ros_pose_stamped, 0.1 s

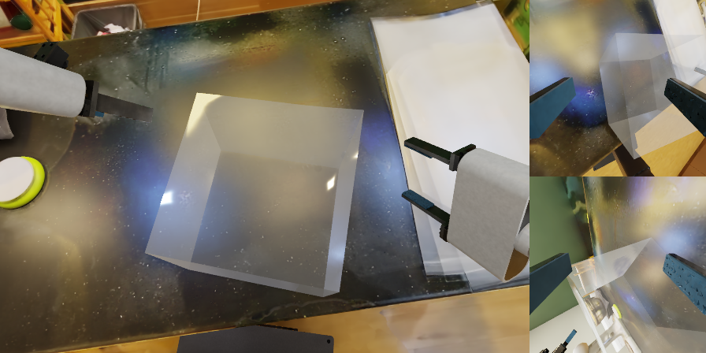R 598 -281 205, 64 52 -56, -54 -21 -81, 94. L 584 159 344, 34 -40 -85, -22 -91 34, 94. Camera 368 -95 711, 36 10 -93, 13 -99 -6
right_pose: {position: {x: 0.5980, y: -0.2809, z: 0.2047}, orientation: {x: -0.762, y: 0.448, z: -0.161, w: 0.438}}
right_gripper: {position: 0.0939}
left_pose: {position: {x: 0.5838, y: 0.1587, z: 0.3443}, orientation: {x: 0.959, y: -0.076, z: 0.193, w: 0.195}}
left_gripper: {position: 0.0938}

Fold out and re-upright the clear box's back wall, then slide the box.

finished: true
